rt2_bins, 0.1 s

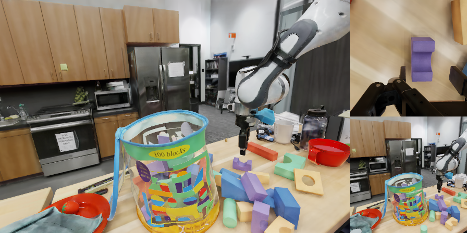R 481 -30 92, 0 -1 -100, -43 90 -1, 63. Camera 113 556 437, 80 -53 -27, -57 -82 -7

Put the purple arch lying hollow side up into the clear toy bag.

0 128 128 117 128 128 128 75
